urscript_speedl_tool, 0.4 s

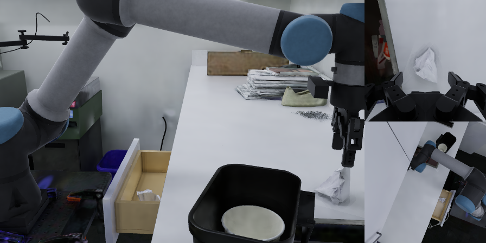R 337 306 705, 0 100 0, 17 0 98, 85. Camera 409, 0 31 95, 100 0 0

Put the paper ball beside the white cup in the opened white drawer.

speedl(in_tool([-0.006, -0.003, 0.127, 0.00, 0.00, -0.27]), a=5)
rq_move(0)
